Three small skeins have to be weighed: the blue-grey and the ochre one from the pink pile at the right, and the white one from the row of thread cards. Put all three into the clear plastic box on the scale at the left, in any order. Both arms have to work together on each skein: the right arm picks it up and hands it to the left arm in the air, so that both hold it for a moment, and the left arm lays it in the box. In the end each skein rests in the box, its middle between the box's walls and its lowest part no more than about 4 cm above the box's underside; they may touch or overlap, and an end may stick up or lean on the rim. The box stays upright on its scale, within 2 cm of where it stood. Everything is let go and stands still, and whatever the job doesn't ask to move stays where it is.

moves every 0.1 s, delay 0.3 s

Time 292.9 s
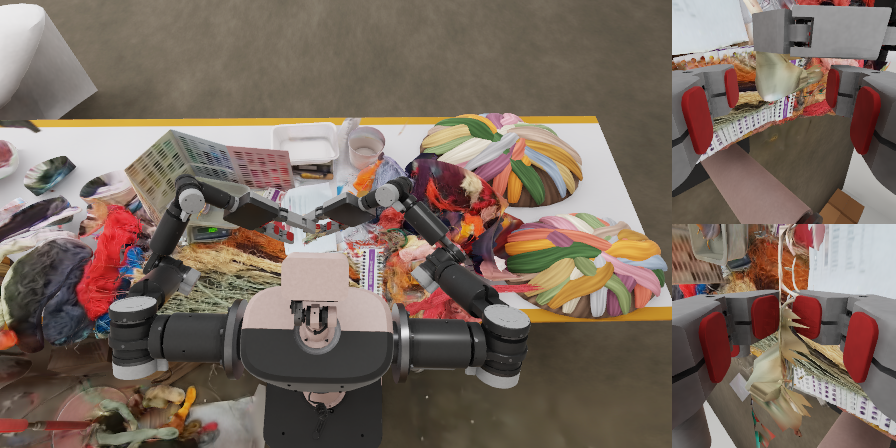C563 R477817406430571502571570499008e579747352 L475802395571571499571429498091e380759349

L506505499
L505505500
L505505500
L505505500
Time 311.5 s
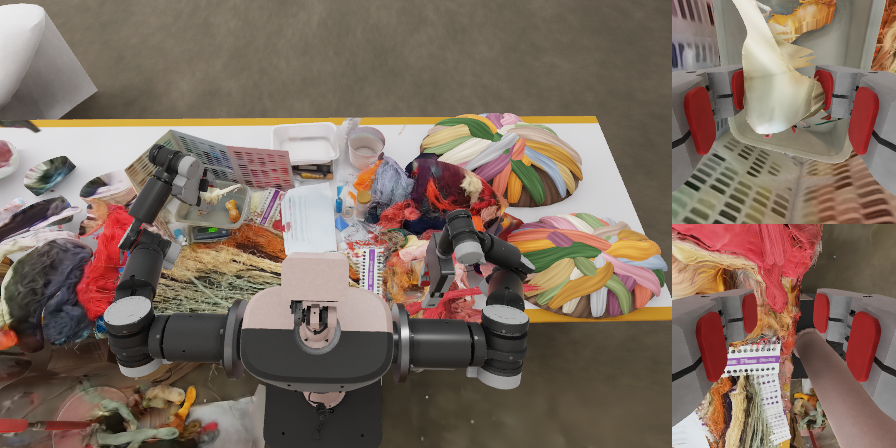C563 R577817347500599485498485401060e623748345 L385822442504596526483527405055e372736358

L500503500
L501502500
L501502500
L500503501
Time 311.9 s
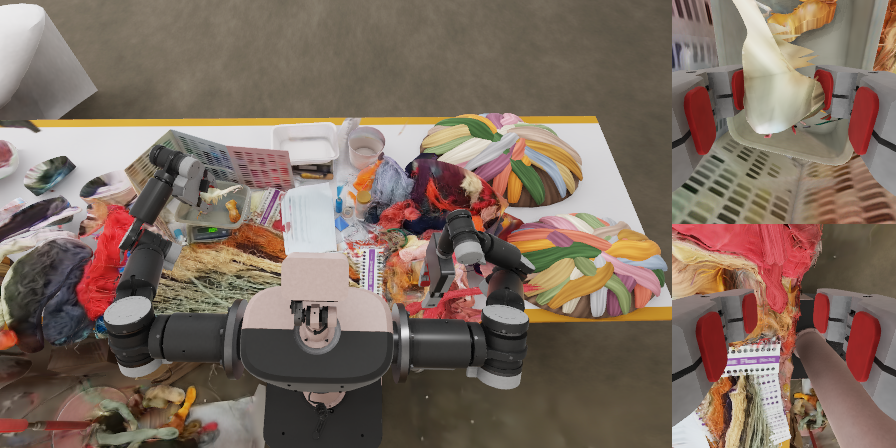C563 R577817347500599485498485401060e623748345 L385823443504596526483527405055e372736358

L500503501
L500502500
L500502500
L500503500
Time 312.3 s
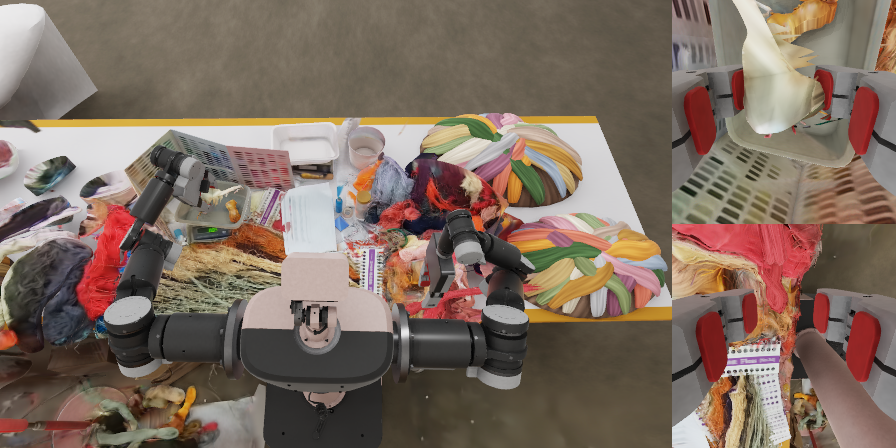C563 R577817347500599485498485401060e623748345 L385824443504596526483527405055e373736358

hold
hold
hold
hold
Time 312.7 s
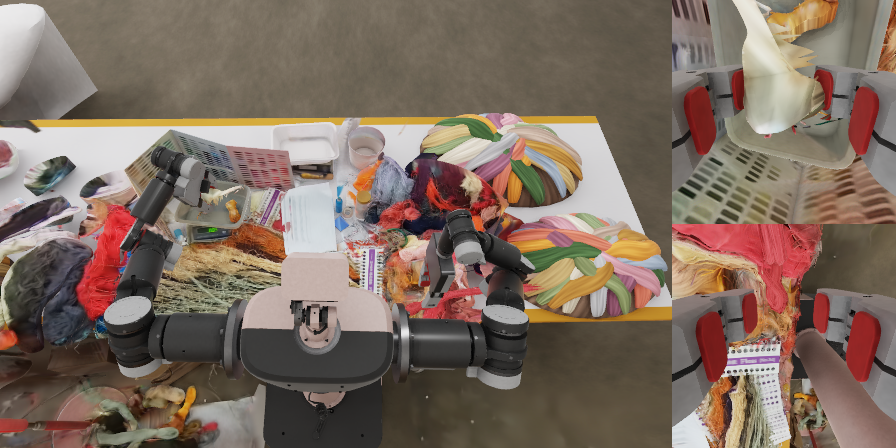C563 R577817347500599485498485401060e623748345 L385825443504596526483527405055e373736358

hold
L500506502
L500512504
L500514503
L500513503
L501513503
L501513504
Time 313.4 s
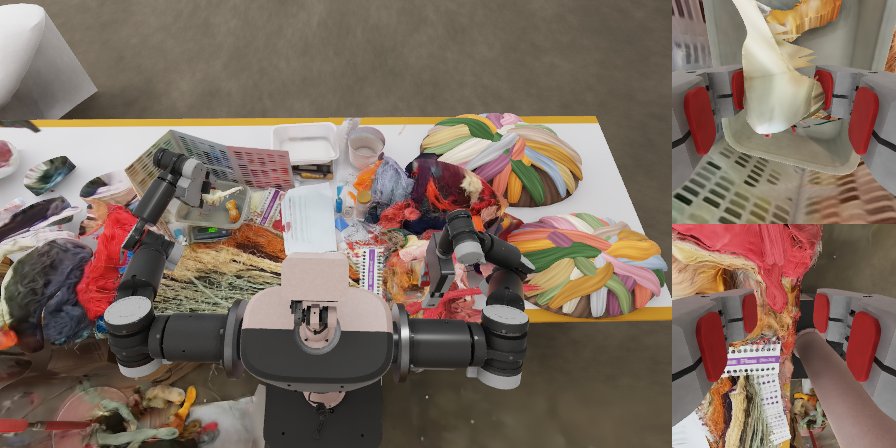C563 R577817347500599485498485401060e623748345 L385828444505596526483527405055e374737358

L500514504
L500513503
L501513503
L501513504
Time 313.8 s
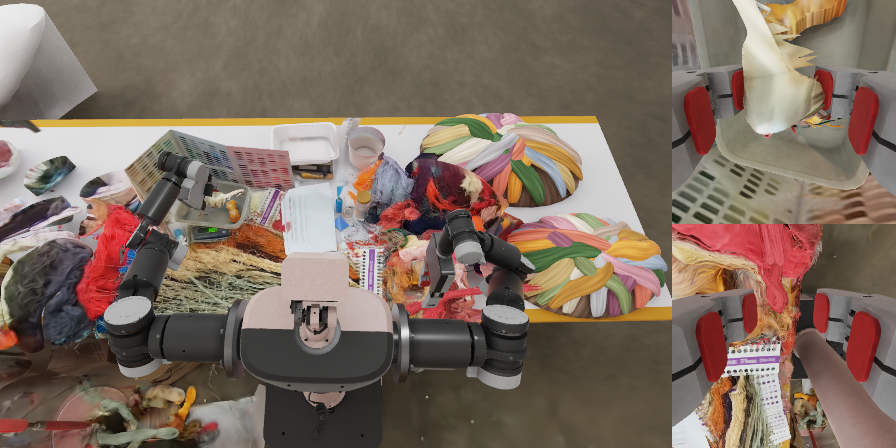C563 R577817347500599485498485401060e623748345 L385835446504596526483526405055e377736359

L501513504
L501512503
L501507502500500500528
L500502500500500500528
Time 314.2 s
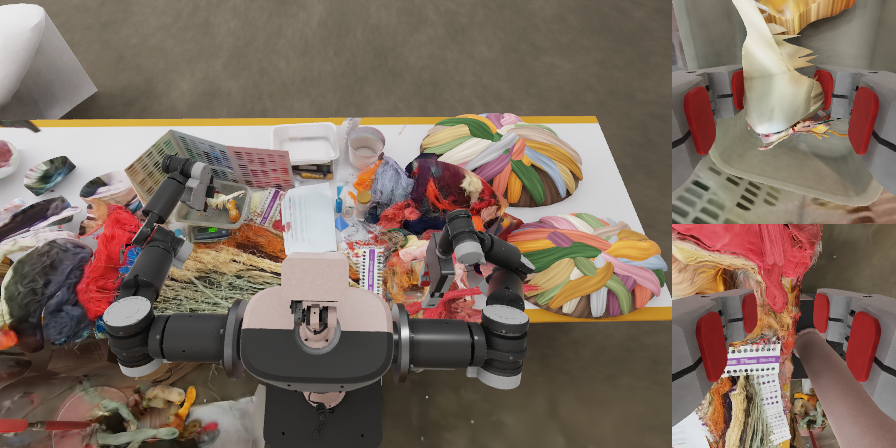C563 R577817347500599485498485401060e623748345 L385840447504596526483526405055e381735360

L500499500500500500510
hold
hold
hold
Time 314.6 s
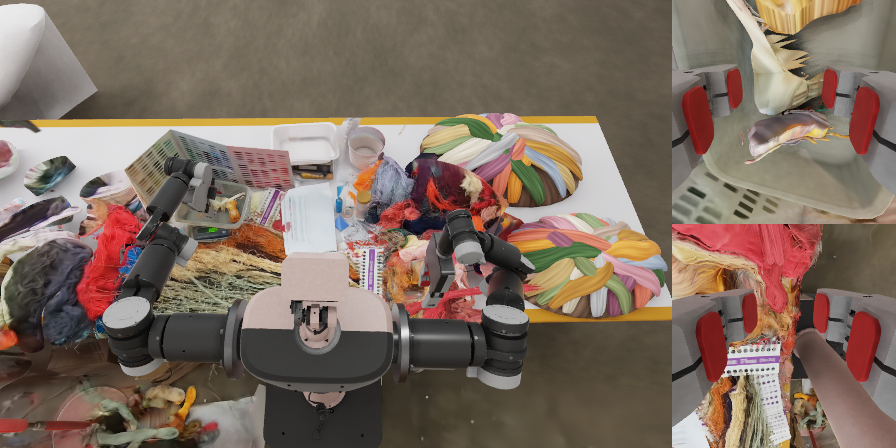C563 R577817347500599485498485401060e623748345 L385843448504596526483527405082e384732362

L499480495
L498460489
L494452488
L496453488
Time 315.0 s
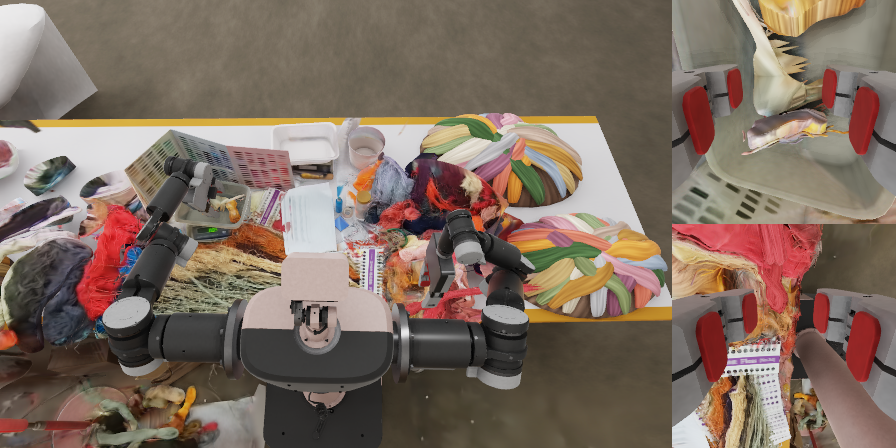C563 R577817347500599485498485401060e623748345 L386841448505596527483527405082e383733361

L497453489
L497452489
L498471494
L499492500
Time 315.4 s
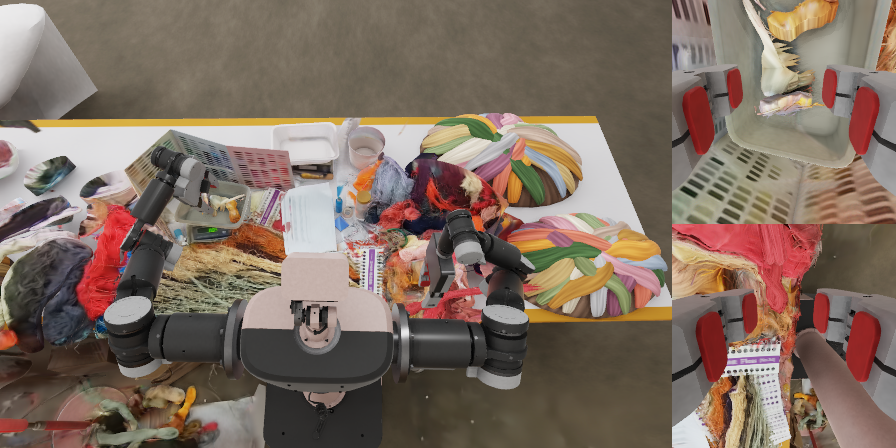C563 R577817347500599485498485401060e623748345 L385819442504596526483527405082e372736358

hold
hold
hold
hold
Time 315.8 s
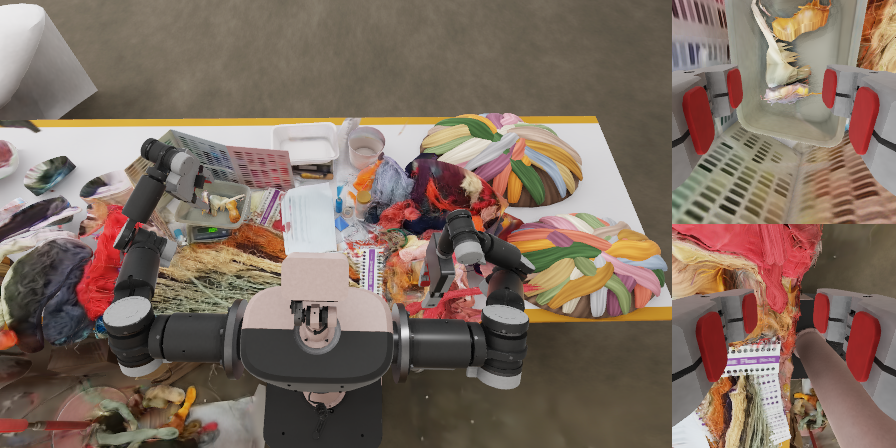C563 R577817347500599485498485401060e623748345 L384812440504596527483527405082e370733357

R499501500500493500500
R497502500500485501500
R496503501500483501493
R497503501499483501493
R497503500499483501500
R497503501500483501500
R497503501500482501494
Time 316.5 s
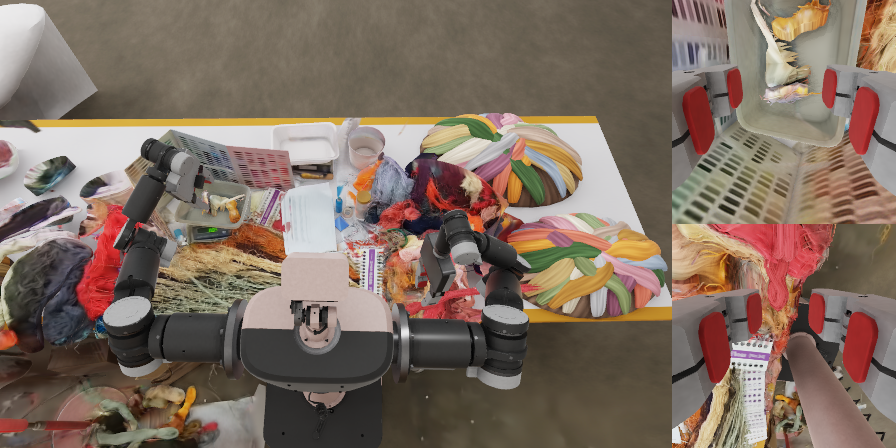C563 R576817348501599485519485403053e621748346 L384812440504596527483527405082e370733357

R497503500499483501493e487510500
R497503500499483501500e486511500
R495503500500483502500
R496503501500483502494
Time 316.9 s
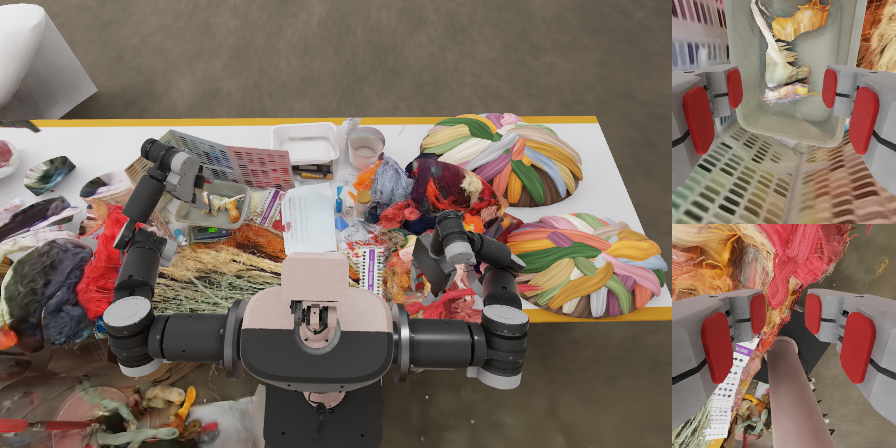C563 R575819348504599485547485413047e617750347 L384812440504596527483527405082e370733357

R497503500499482501493
R496503500500482501500e487508500
R495504501500483501500e485511498
R494505499499483501494
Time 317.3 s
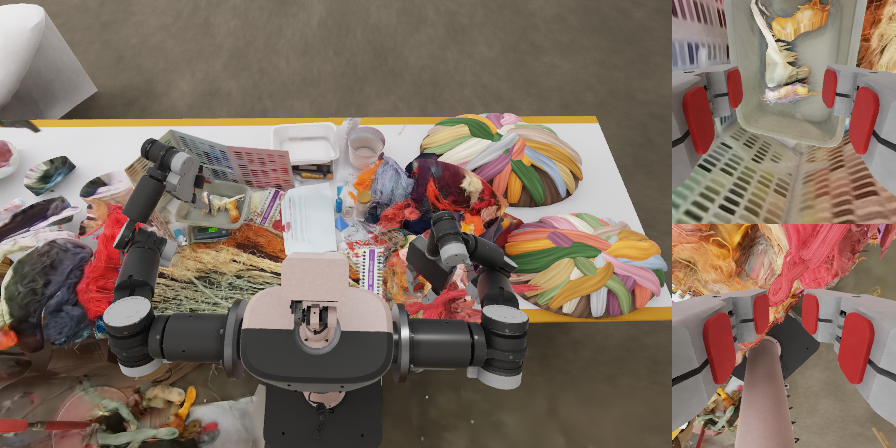C563 R573820348505599486569486429041e613753347 L384812440504596527483527405082e370733357

R495506499499483501493
R496507498500483501500
R496507497500483501495e489512495
R497508496499482501493e488515493
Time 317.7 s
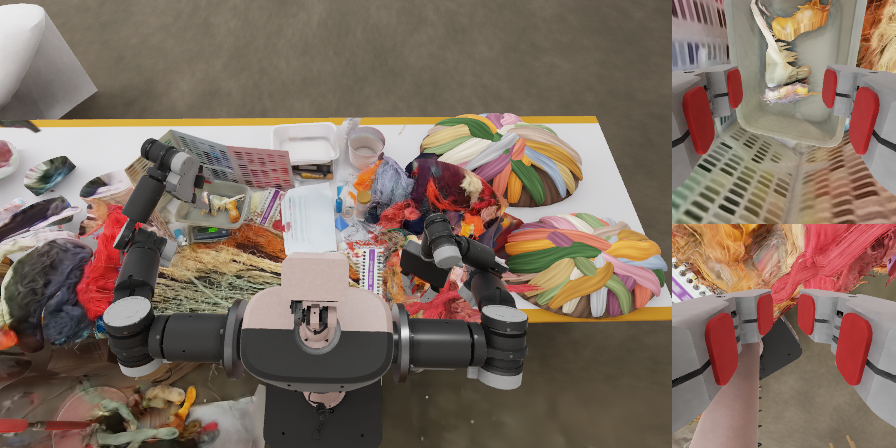C563 R572822349508599487585487449034e608756346 L384812440504596527483527405082e370733357

R495509495499482502500
R496510494500483501500
R498510493500483501500
R498511492499484501493e493515490
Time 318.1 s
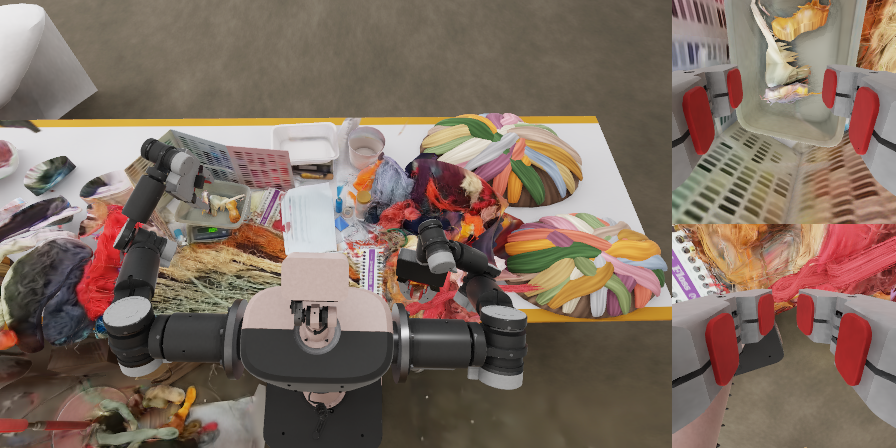C563 R570825348509599489596488473026e605760345 L384812440504596527483527405082e370733357

R499511492499486501493e491517488
R497507494500492501500
R499507494500498500495
R500509493e503503497
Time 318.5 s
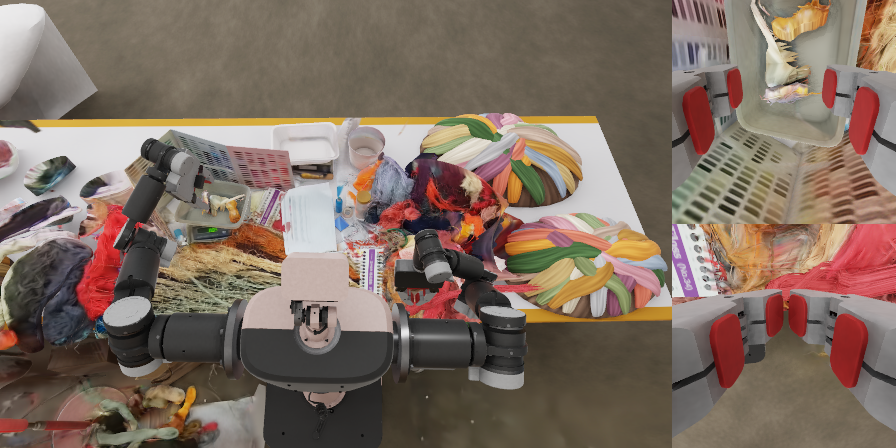C563 R569829345510599491599489494018e604764342 L384812440504596527483527405082e370733357

R500510491e500507494
R500509492
R500508493501500500495
R499507493
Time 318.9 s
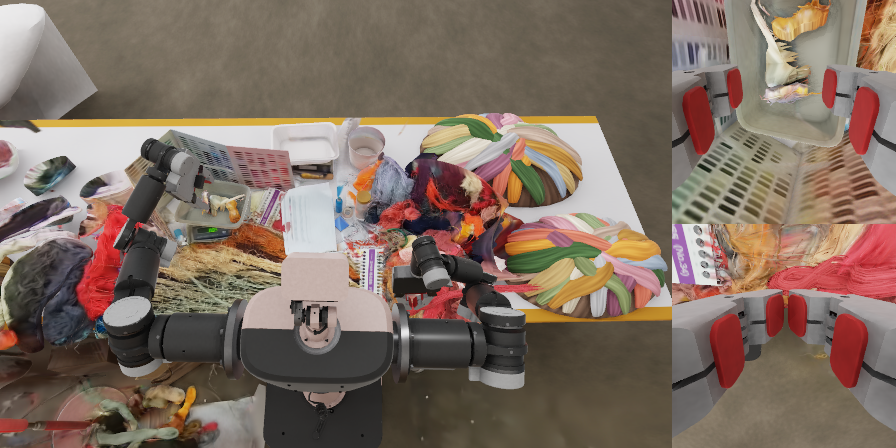C563 R568833342510599491599490499016e604766340 L384812440504596527483527405082e370733357

R498507492
R499507493
R499506494
R499505494
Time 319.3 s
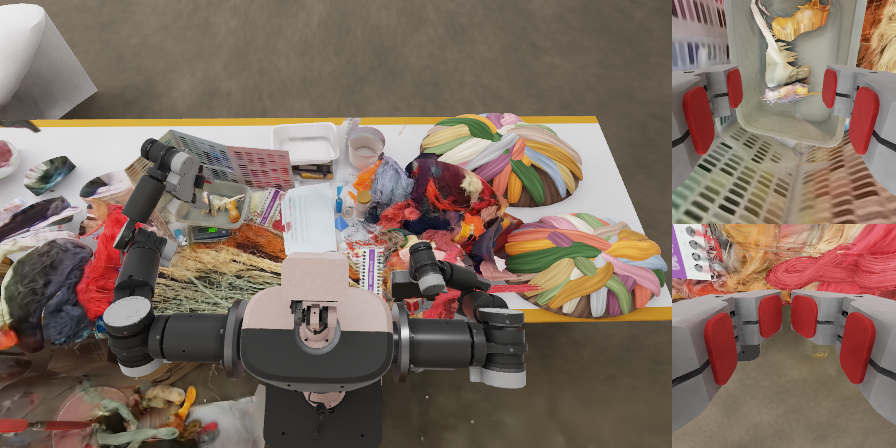C563 R568836340511599490599488498010e601771336 L384812440504596527483527405082e370733357

R499505495499500500500
R499503497e499503496
hold
hold
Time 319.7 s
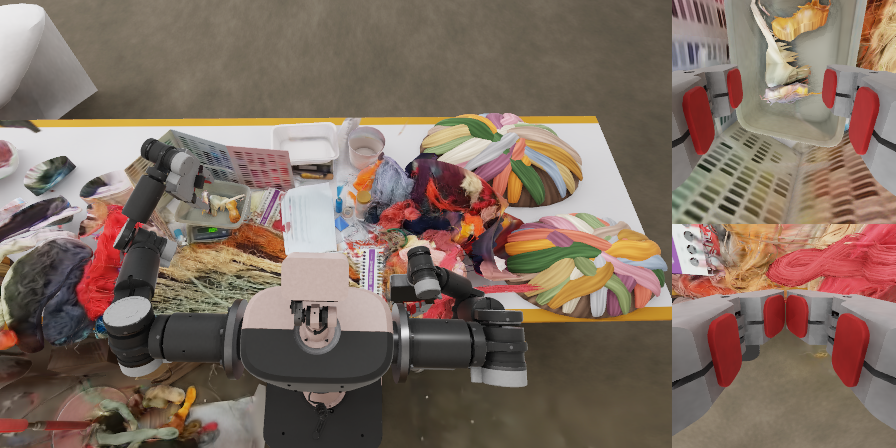C563 R568839338512599490599488499011e598775332 L384812440504596527483527405082e370733357

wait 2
R500501499
R500502499
R501502499
R501502499e495506492
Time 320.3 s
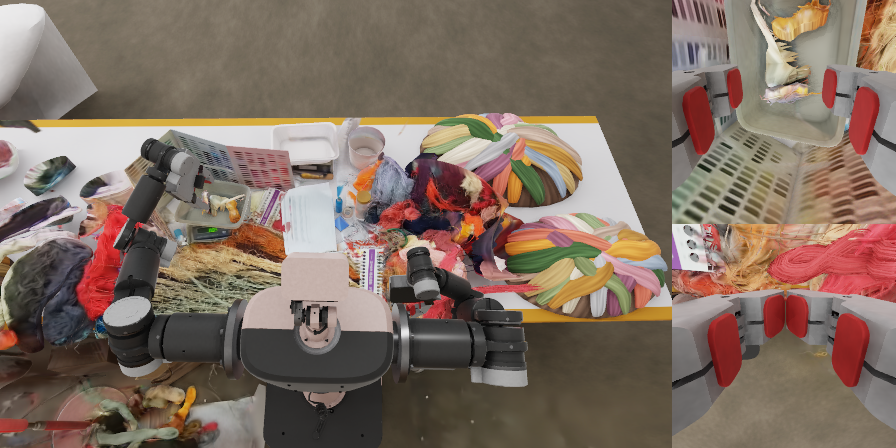C563 R568839337512599490599488499011e598776331 L384812440504596527483527405082e370733357

R500502499e492508489
R498502497
R500502498
R500503499501500501500
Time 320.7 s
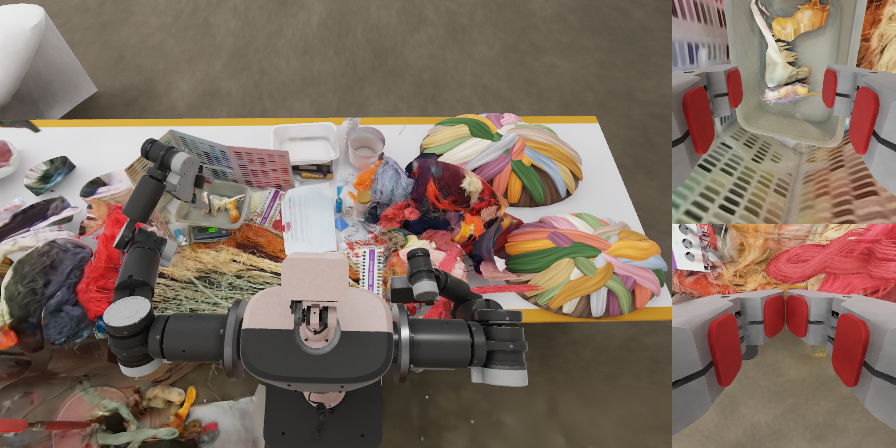C563 R568840337512599490599488499011e597777329 L384812440504596527483527405082e370733357

R500503499e491508487
R501502499e487510485
R498502496
R500502498
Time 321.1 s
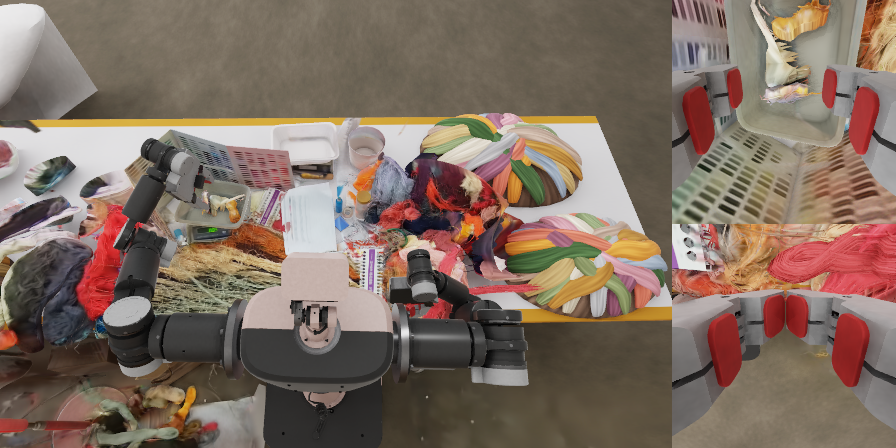C563 R568841337512599490599488499011e596779327 L384812440504596527483527405082e370733357

R499502498
R499502498
R500502499
R500502499
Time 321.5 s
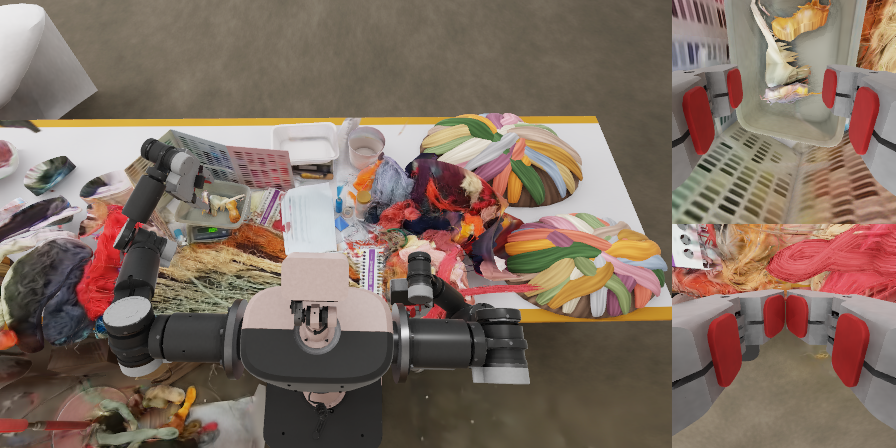C563 R568842336511599490599489499011e592782322 L384812440504596527483527405082e370733357

R501502499
R500503499
R500503499
R501502499
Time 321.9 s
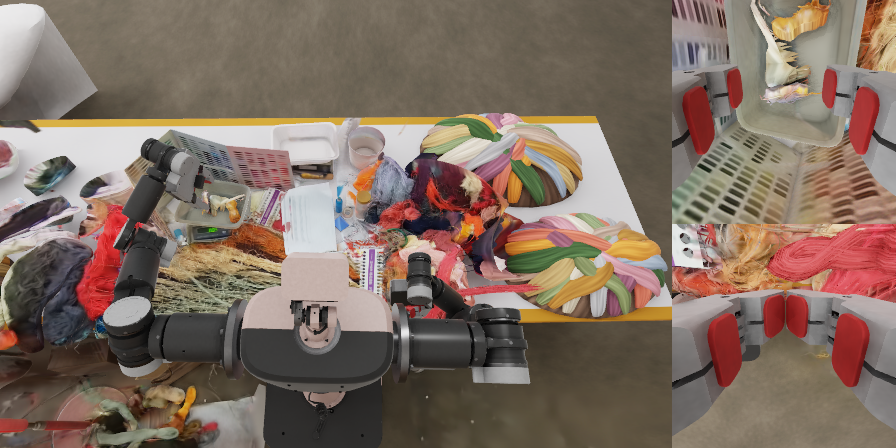C563 R568843336511599490599489499011e592782321 L384812440504596527483527405082e370733357

R501502499e496504492
R500502499e495504491
R499502498
R500502499
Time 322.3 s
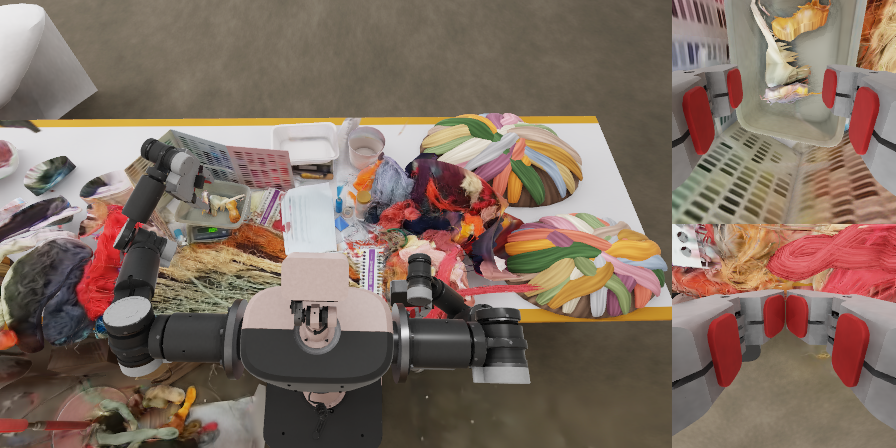C563 R568844336511599491599489500011e592783320 L384812440504596527483527405082e370733357

R500503499
R500503499
R501502499e496504491
R500502499500500501500e494504489
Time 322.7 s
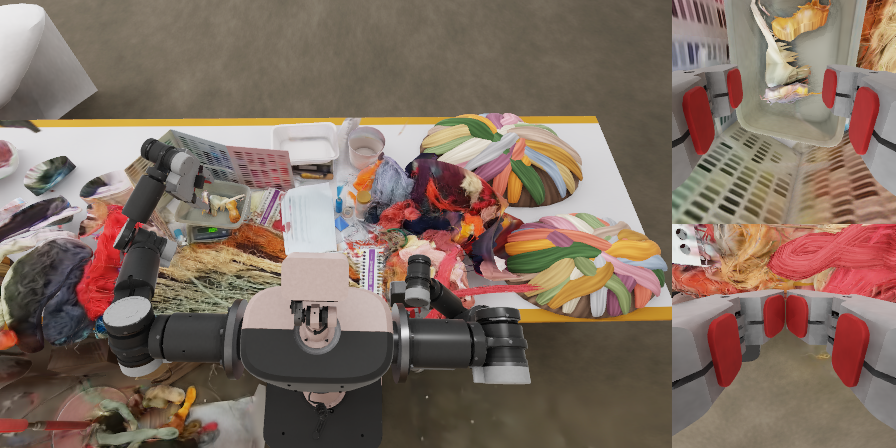C563 R568844335510599490599489499011e591783318 L384812440504596527483527405082e370733357

R499502498
R500502499
R500502499
R500502499e494503493
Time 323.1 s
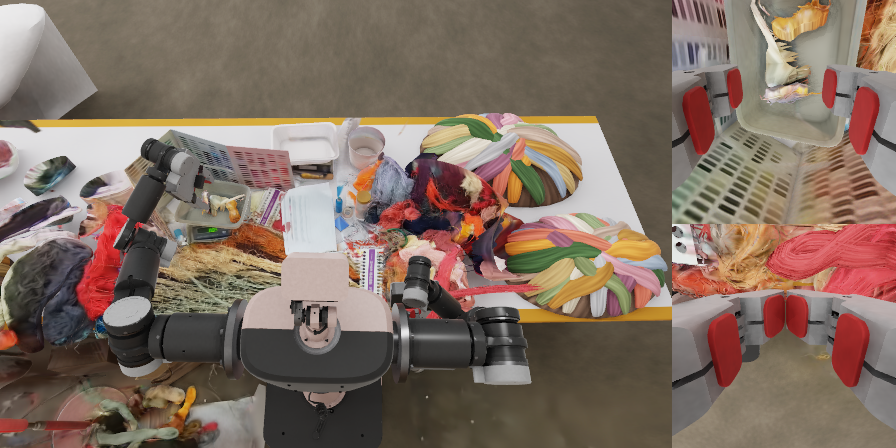C563 R568845335510599491599490499011e590784316 L384812440504596527483527405082e370733357

R500502500e493503492
R498503499
R500503499
R501502499
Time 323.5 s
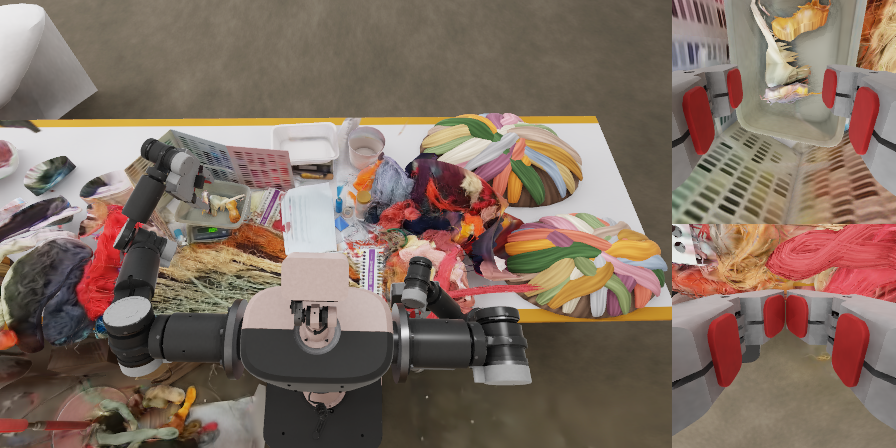C563 R568846335510599491600490500011e590785315 L384812440504596527483527405082e370733357

R500502500e493502492
R500503500e490503491
R499503498
R500502499
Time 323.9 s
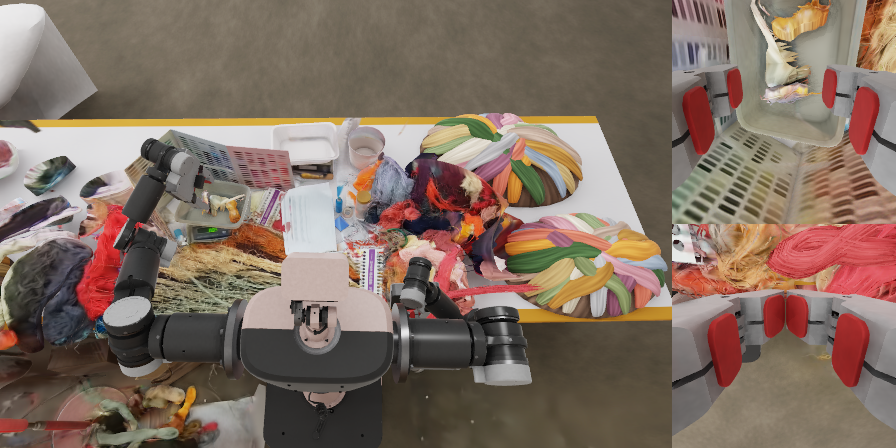C563 R568847335510599491600490499011e589786313 L384812440504596527483527405082e370733357

R500502500
R500502500e492502492
R500502500e489502490
R498502498
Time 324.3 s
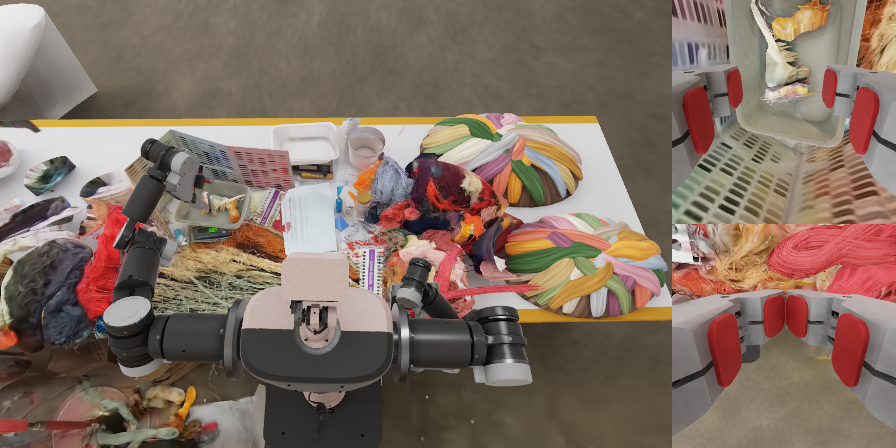C563 R568848334510599491600490499011e587786311 L384812440504596527483527405082e370733357

R499502499
R500503500
R501503500e493501492
R501502499e490501490
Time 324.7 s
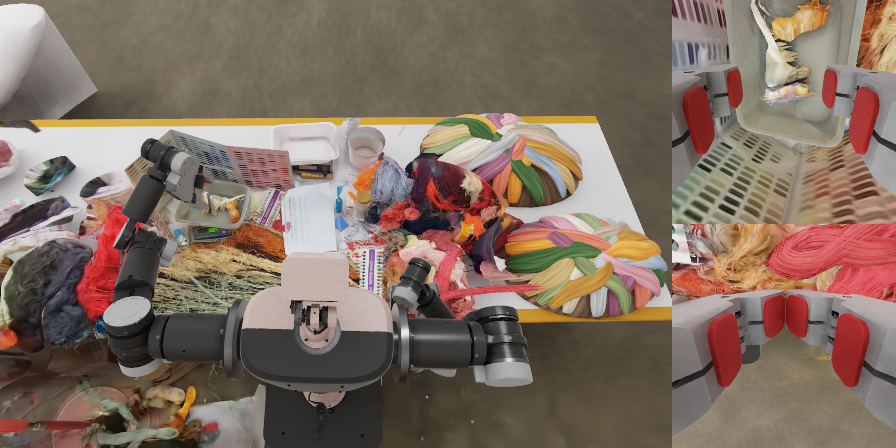C563 R568849334510599491599490499011e584787308 L384812440504596527483527405082e370733357

R499502498
R499503500
R500503500
R500502499e490500491
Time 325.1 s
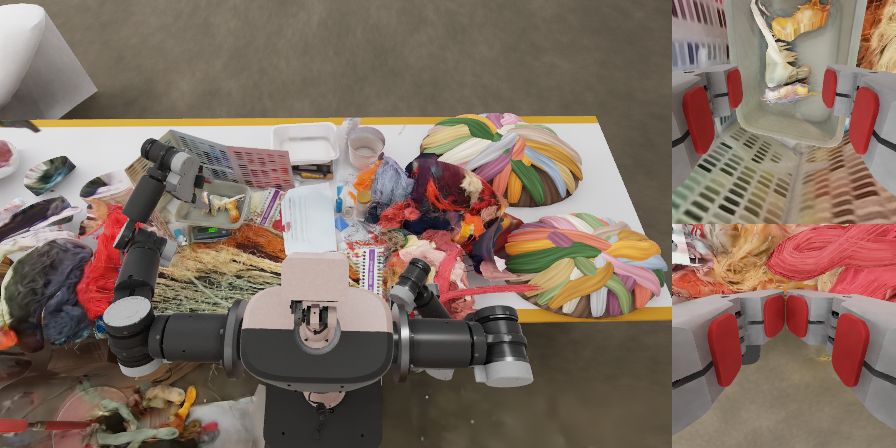C563 R568850335510599491600490499011e582787306 L384812440504596527483527405082e370733357

R500502499e488500490
R499503498
R500503500
R500502500
